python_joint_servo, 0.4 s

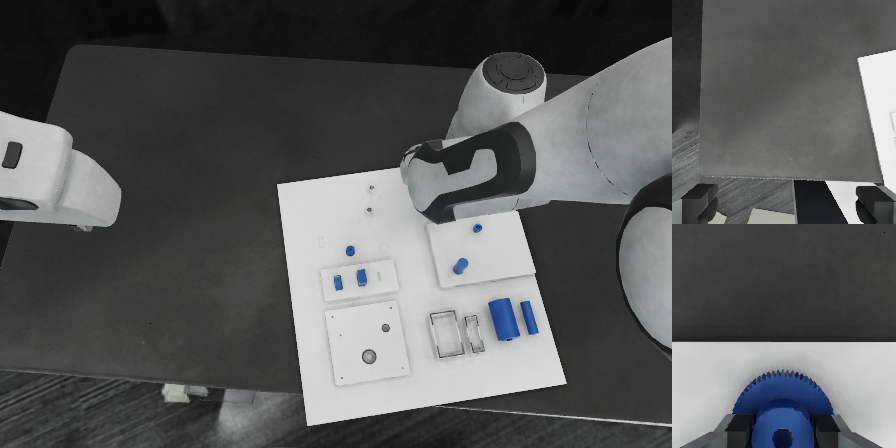R joints 10 32 1 -128 -1 160 46, 526 -149 31, 0 0 -100, 18 -98 0, 33. L joints 6 -37 9 -156 7 121 57, 329 344 325, 1 1 -100, -3 -100 -1, 78. Camera 150 41 807, 35 1 -94, 3 -100 0
right.servo_j([0.176, 0.567, 0.009, -2.229, -0.017, 2.794, 0.808])
right.gripper.move(0.033)
left.servo_j([0.112, -0.645, 0.152, -2.731, 0.116, 2.105, 1.000])
left.gripper.move(0.078)

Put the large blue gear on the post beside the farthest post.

right.servo_j([0.184, 0.487, 0.013, -2.254, -0.018, 2.739, 0.820])
right.gripper.move(0.000)
